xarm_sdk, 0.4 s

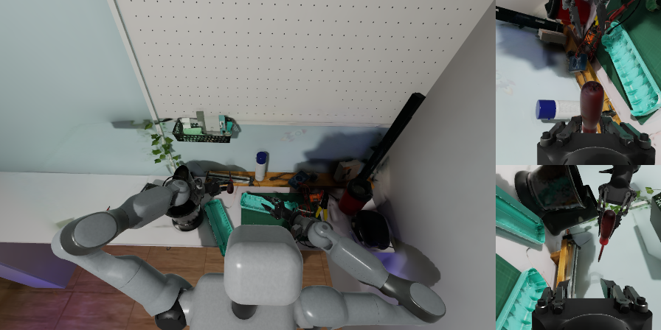R 452 -81 215, 64 72 -25, 34 2 94, 48. L 520 83 247, 51 -71 -48, -39 31 -87, 28. Camera -108 0 1118, 66 0 -75, 2 -100 2
right.set_servo_cartesian([451.6, -81.3, 215.1, 105.1, -13.5, 134.7])
right.set_gripper_position(458)
left.set_servo_cartesian([520.1, 82.7, 246.6, -119.0, -7.1, -140.7])
left.set_gripper_position(262)

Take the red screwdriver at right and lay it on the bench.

right.set_servo_cartesian([455.0, -191.2, 180.9, 118.1, 7.6, 133.8])
right.set_gripper_position(351)
left.set_servo_cartesian([502.5, 197.4, 260.3, -118.6, 13.9, -136.1])
left.set_gripper_position(0)
